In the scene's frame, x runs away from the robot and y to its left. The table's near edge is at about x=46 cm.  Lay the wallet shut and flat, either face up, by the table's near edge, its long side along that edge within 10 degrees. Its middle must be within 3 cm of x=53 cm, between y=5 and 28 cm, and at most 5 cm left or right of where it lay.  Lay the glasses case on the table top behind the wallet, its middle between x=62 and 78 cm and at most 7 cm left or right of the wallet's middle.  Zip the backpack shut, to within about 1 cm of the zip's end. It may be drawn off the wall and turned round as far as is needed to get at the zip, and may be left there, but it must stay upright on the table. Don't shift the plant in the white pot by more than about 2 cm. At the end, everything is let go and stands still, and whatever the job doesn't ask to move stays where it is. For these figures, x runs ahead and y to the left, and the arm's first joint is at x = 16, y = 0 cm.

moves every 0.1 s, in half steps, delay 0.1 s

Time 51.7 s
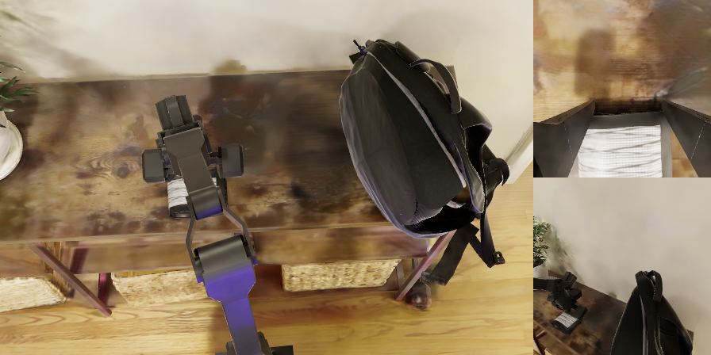C567 R465797387500596529600498506079

R501502491
R499504494
R499504494
R500504496
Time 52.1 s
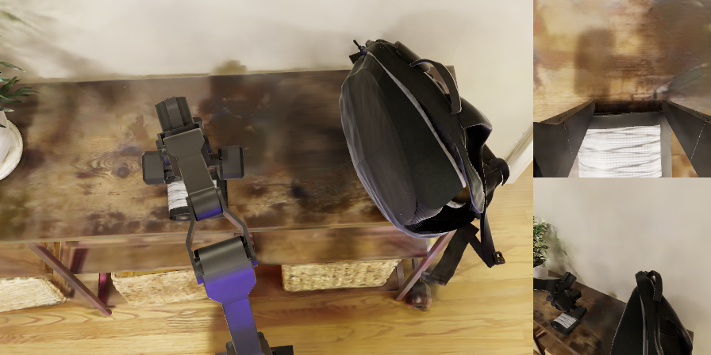C567 R465797386500596528600498506079

R500504496
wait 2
R500492504499500502507
R501484510497500501507
R499456513500500500505
R498438511
R499426494
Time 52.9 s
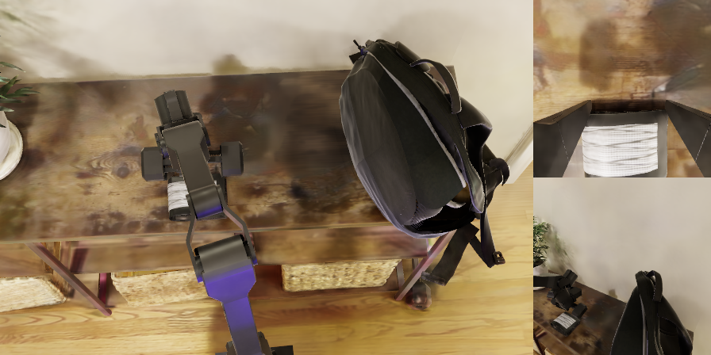C567 R464791387500597526600499506086

R502424478
R503428466
R502428463
R502454478
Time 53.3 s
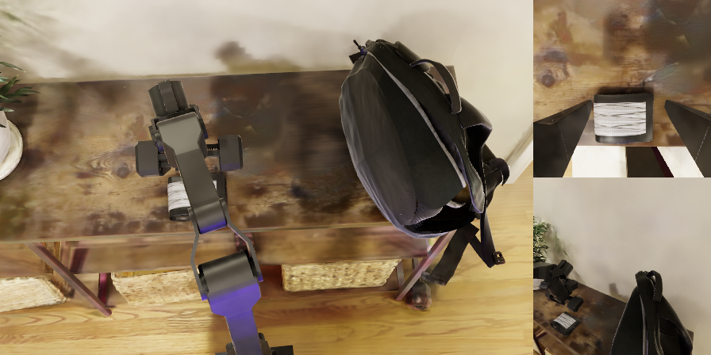C567 R465776380500597526600498506086

R499482494
R501496503
R501496503
R501494503
R500494504
hold
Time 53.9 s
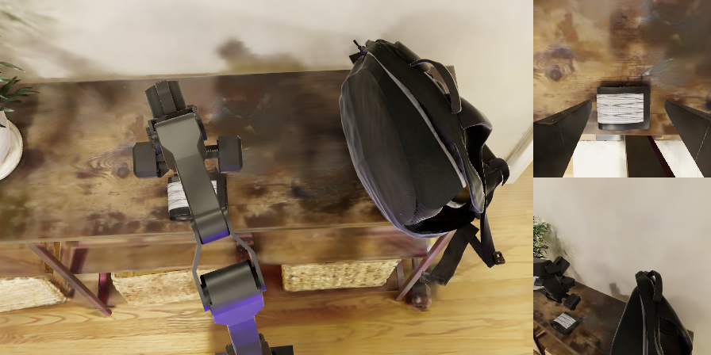C567 R465775380500596526600498506086

R499496502
hold
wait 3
R493500496502498501500
R477506483503492499500
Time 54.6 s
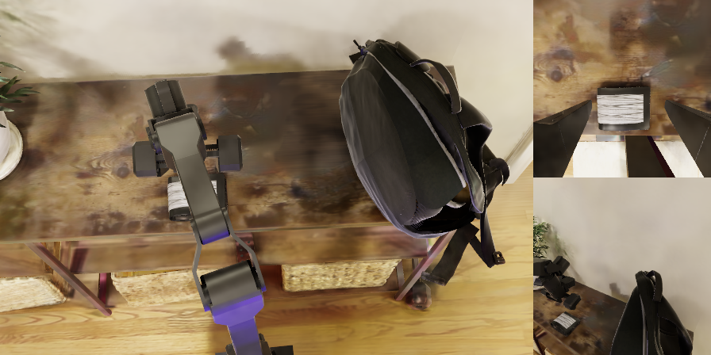C567 R465775380500596527600499507086

R451510462504482500500
R430516439506474502500
R417520421508466503500
R413526402508462503500
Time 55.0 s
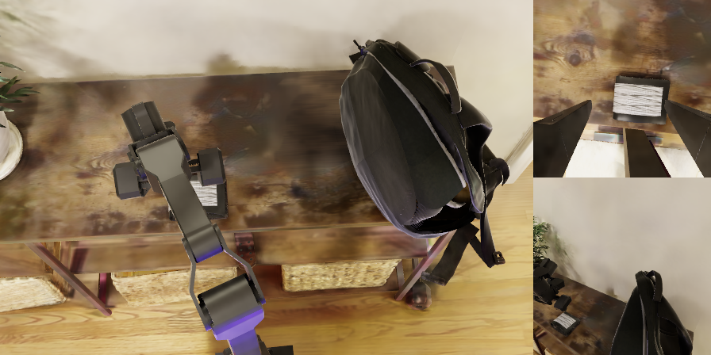C567 R452777369494595531597499523086

R415530387510458504500
R424536374510454504500
R437540365510454504500
R454540367510454506500
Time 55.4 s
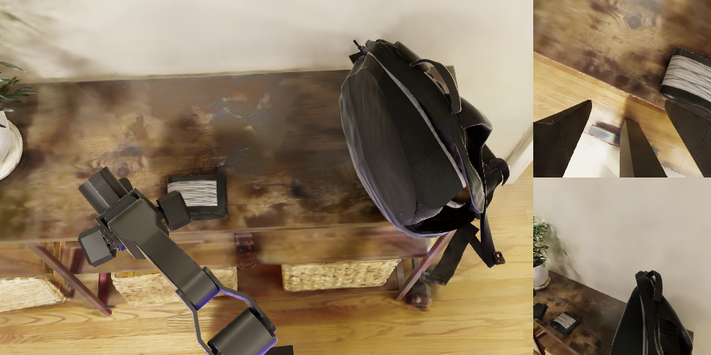C567 R437785341480592533584499555086

R468542371508456505500
R482540382507460507500
R493536399506464506500
R502532418506470506500
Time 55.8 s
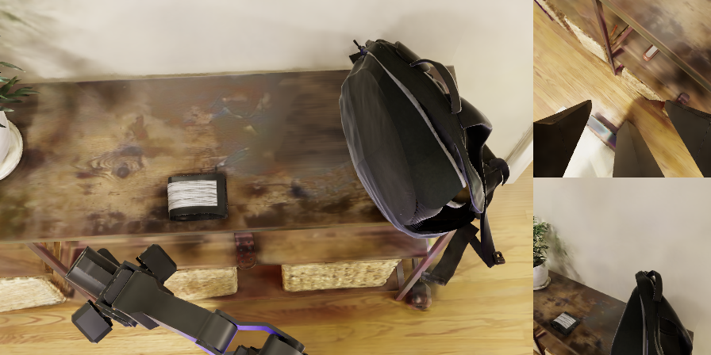C567 R434792320468590530568499574086

R505524439504478505500
R505514463503486502500
R501506487
R499502497
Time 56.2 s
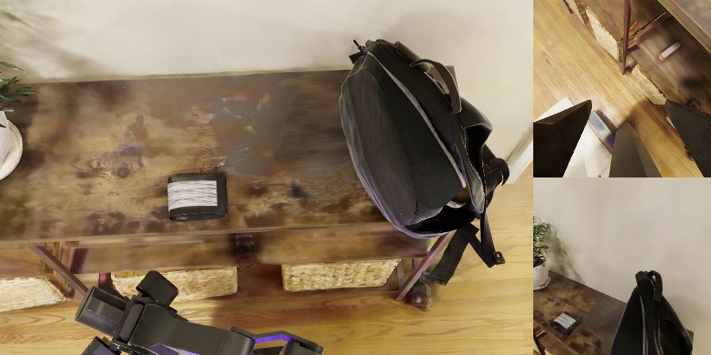C567 R435795312463588529559499581086

R500500500
hold
hold
hold
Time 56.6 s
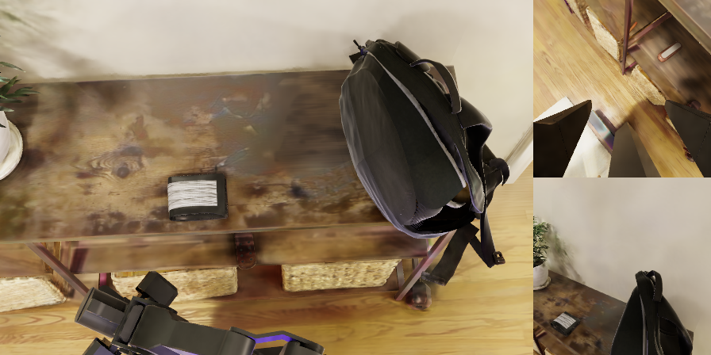C567 R435795312463588529559499581086

hold
R499502502
R492504505
R481508512501502503500
R472514518
R467520522502502504500
R461528525504502505500
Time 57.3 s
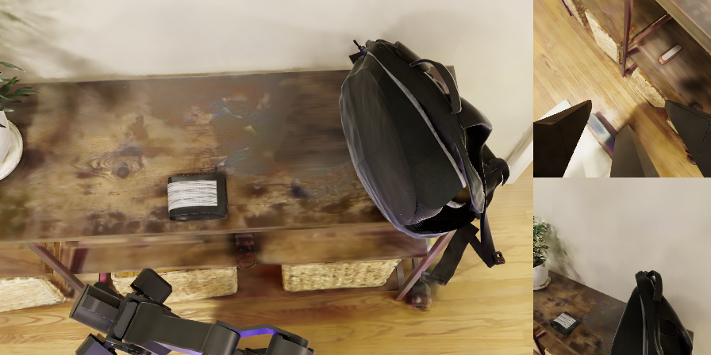C567 R430798315462588530560499580086

R457536527504502505500
R452540534505504508500
R451548535505504508500
R454556535506504506500
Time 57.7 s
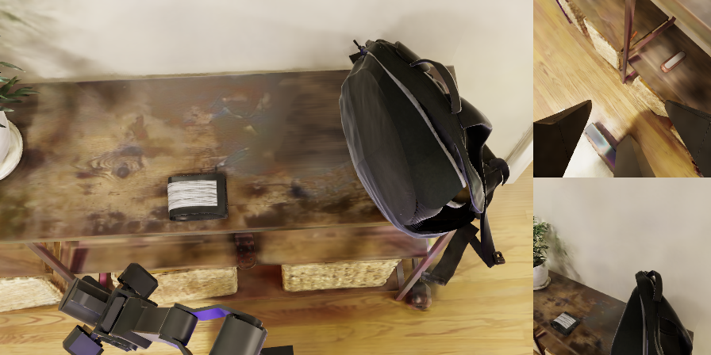C567 R420808322458584534562499578086

R456562536506504506500
R460568536506504509500
R468574536506504509500
R477580533507504507500
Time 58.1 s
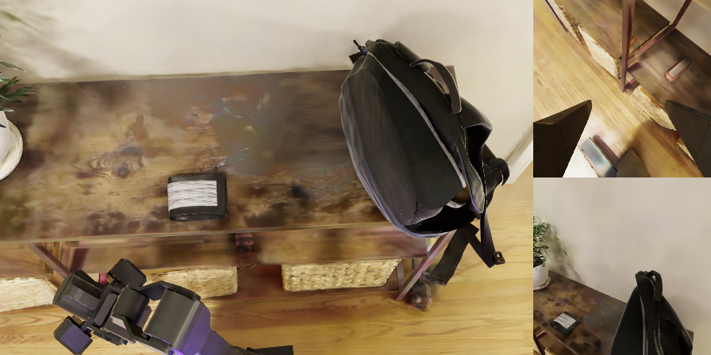C567 R413820328455581538564500577086

R482582529507504507500
R491584525506504509500
R499584521507504507500
R508582517506504506500
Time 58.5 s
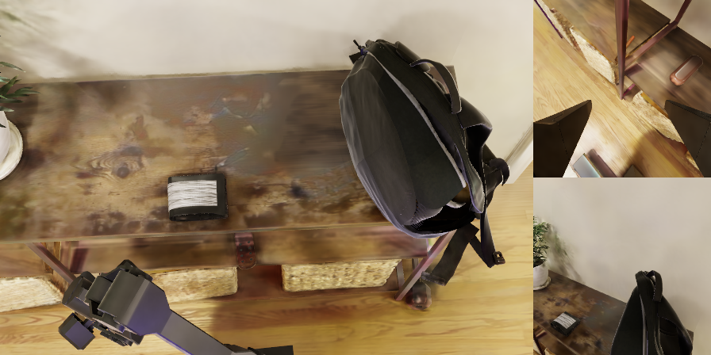C567 R411836333453577543567499575086

R514576511506504506500
R522572507506504506500
R524566503506504506500
R526560500504504505500
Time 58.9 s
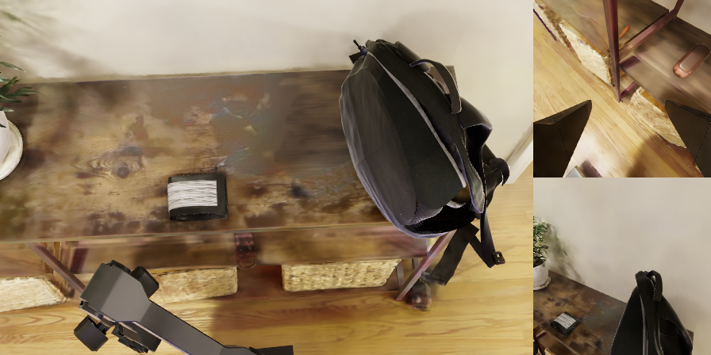C567 R415851335451573547568499573086

R526550500504504505500
R525540497504502505500
R523532498
R515524498503502502500
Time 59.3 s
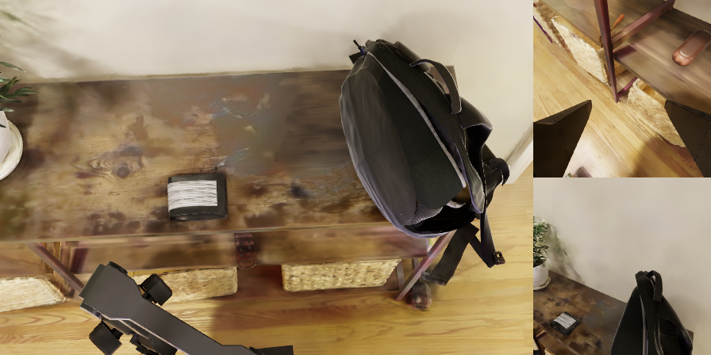C567 R420860335449570550570500571086

R508514498
R504504498
hold
hold
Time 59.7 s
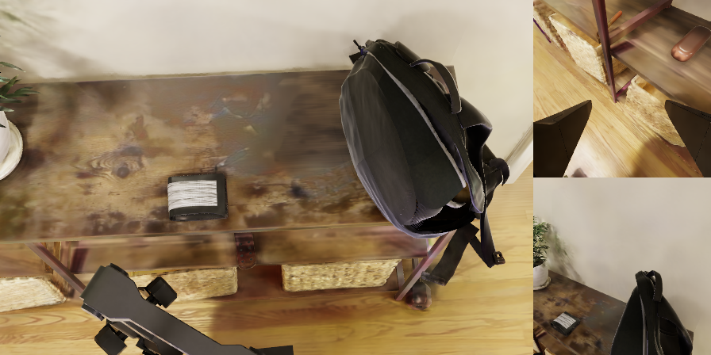C567 R420861334449569551570499571086

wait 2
R498504511499504502500
R490514541498518506500
R484522582498534511500
R484526615499548516500
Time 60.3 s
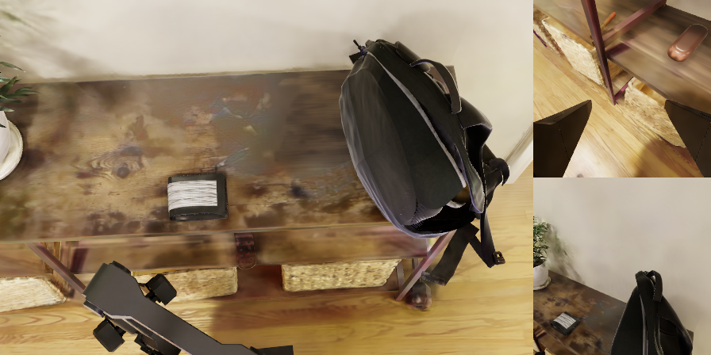C567 R418864345455568558580503559086

R486524633500554519500
R494520641500556522500
R501510633502550520500
R508506607501540517500
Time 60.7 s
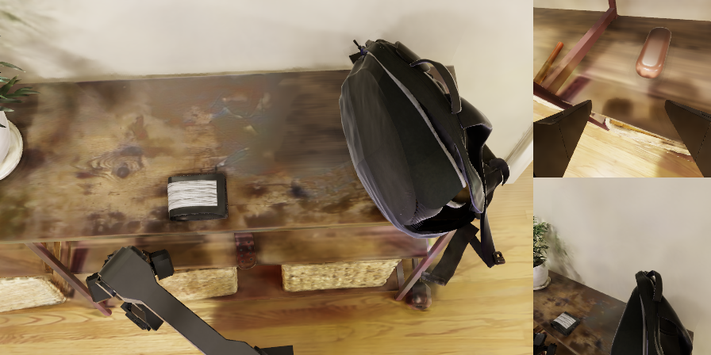C567 R417868369468563571594514530086

R509502567502526511500
R504500527501512506500
R498498506
hold
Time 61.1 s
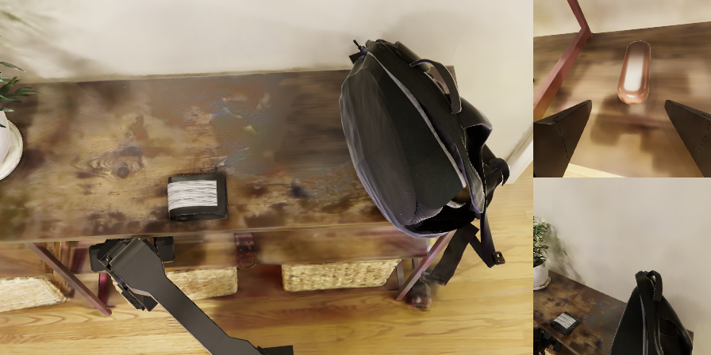C567 R418869377474561575597518519086

hold
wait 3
R500502504498500499488
R500504507499500497488
R499504509
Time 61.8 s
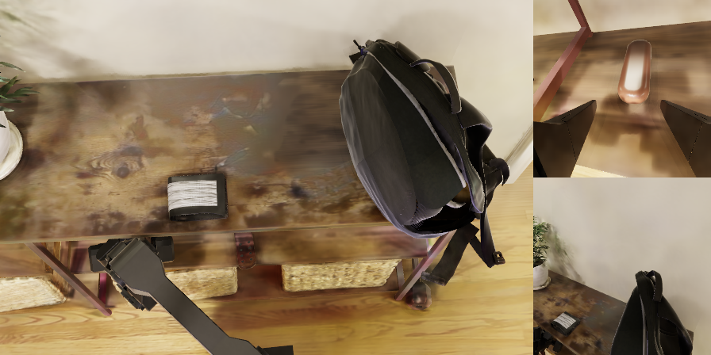C567 R418869377475561575597517519071

R498506506498500499500
R498506506
R500506507497502498500
R500504504
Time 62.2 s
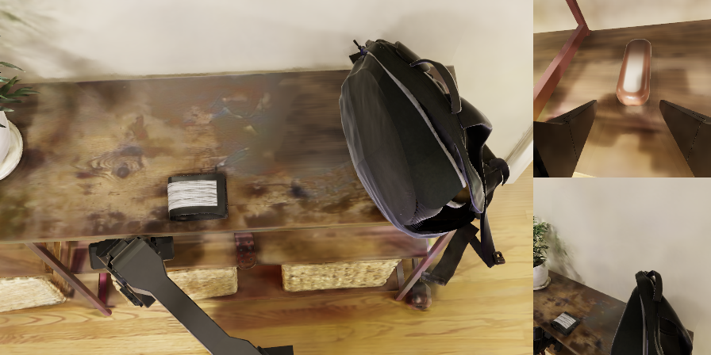C567 R418870379476562574597517518073

R500504504
R498504506499502497500
R500506507
R500508507498502496500
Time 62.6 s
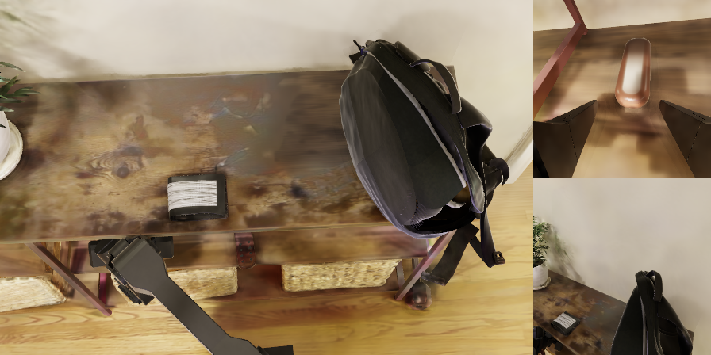C567 R417871380478563574597515517073

R500506507
R500508504497502498500
R498502506
R498502506
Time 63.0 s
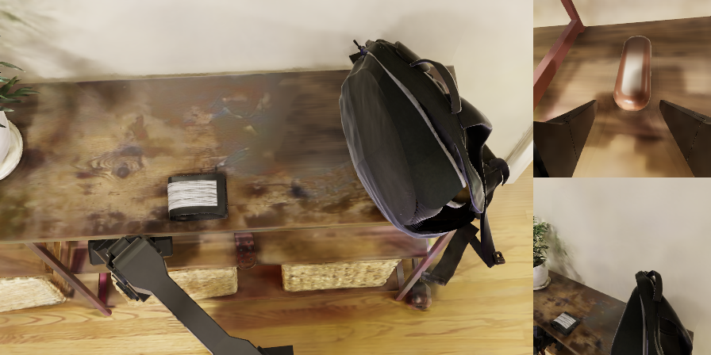C567 R417872381479565573598514515073

R500504507497502498500
R500506507
R500506507498502496500
R498504506
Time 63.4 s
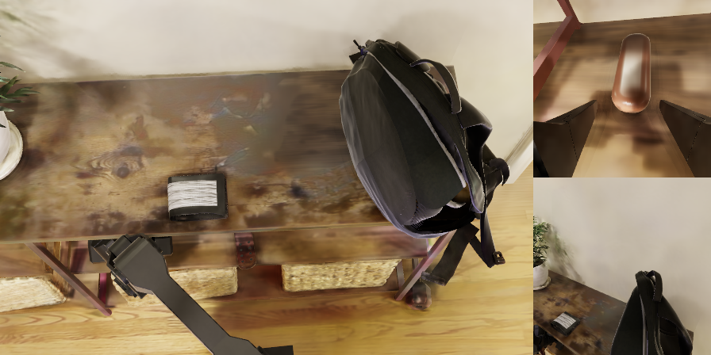C567 R417873383481566572598513514073

R500504507497502498500
R500504507495502497500
R500506507
R497502508497500498500
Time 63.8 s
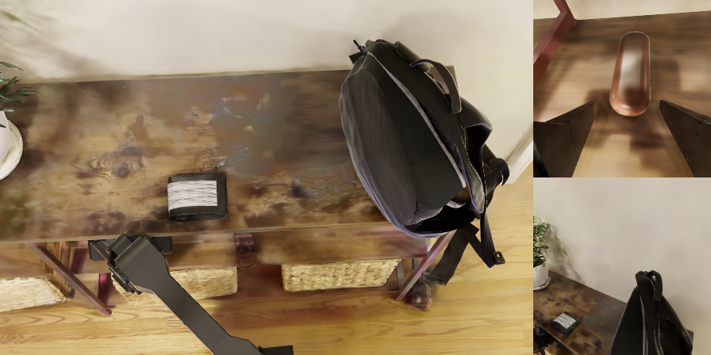C567 R417874384483568571599511513073

R498502506
R500504504
R500502504497500501500
hold
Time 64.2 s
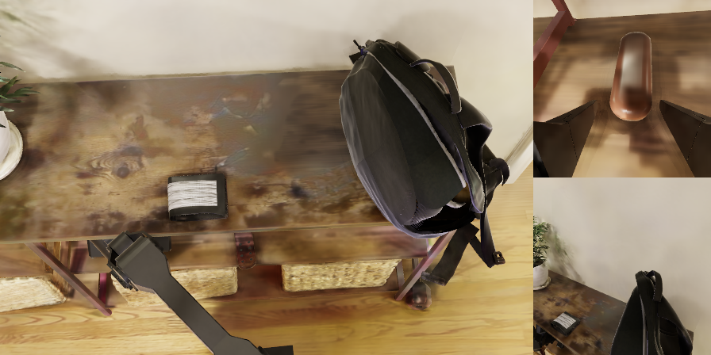C567 R417875385484569570599511512073

R502502501
R498498503
hold
hold
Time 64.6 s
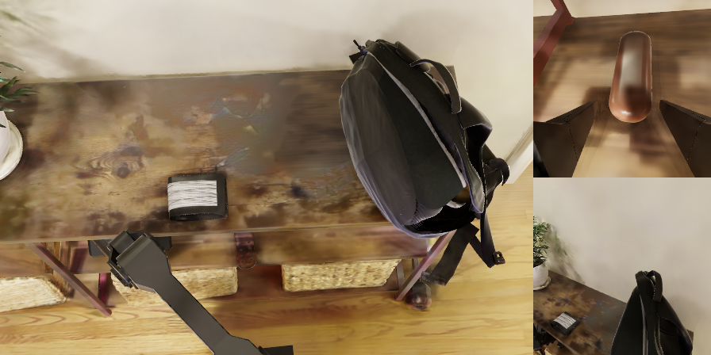C567 R417875385484570570599511512073

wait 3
R502502501
R500498504498502499491
R501498503498502499491
R502502501498500499460
R500500500500500500460
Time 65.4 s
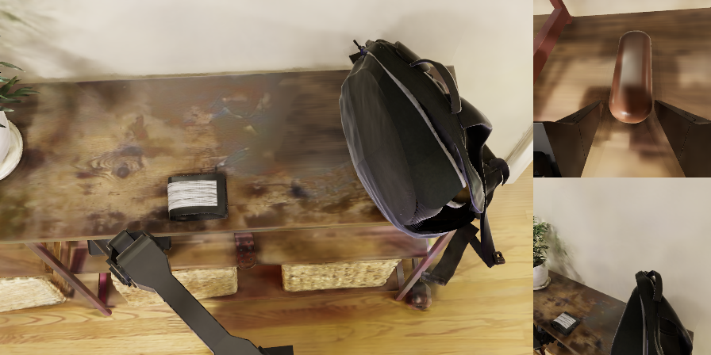C567 R417875385484571569599511511053

R499500502500500500460
R500500500500500500460
R500500500500500500460
R502500501500500500460
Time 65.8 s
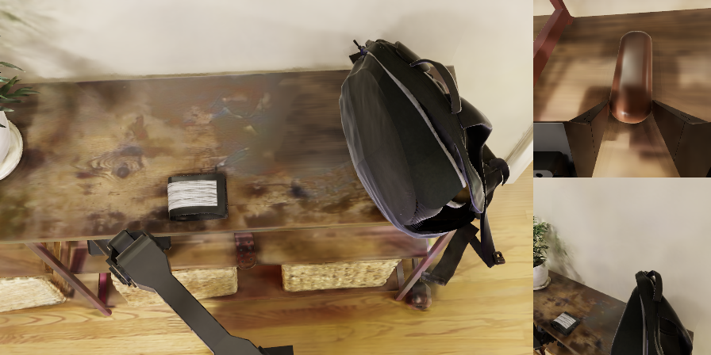C567 R417875385484571569599511512046

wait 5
R501494498503500499490
R500488496504498500490
R504478490508496503490
R506468487512496503490
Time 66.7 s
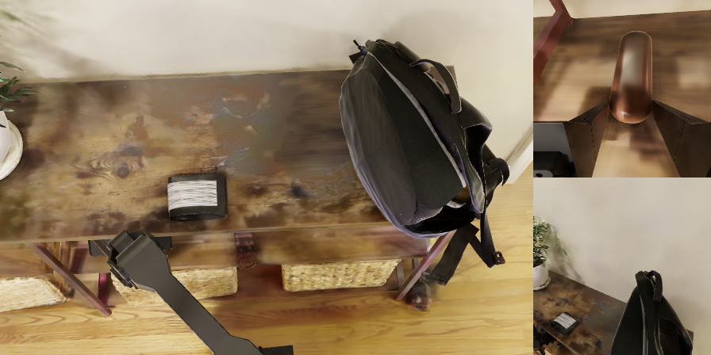C567 R418873384483569571599511513046

R504478490508496503490
R501492498
hold
hold
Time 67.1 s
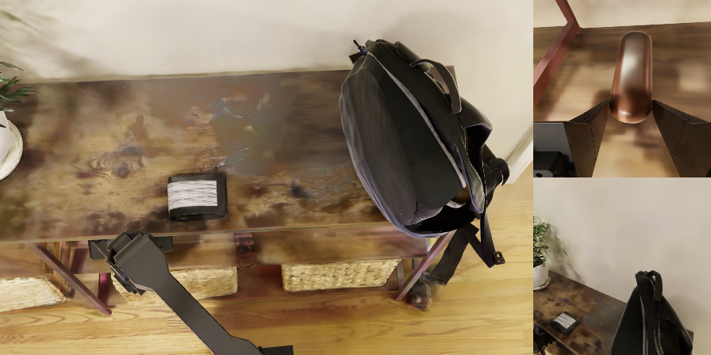C567 R418870383481566573598512515046

R497496501
hold
hold
hold
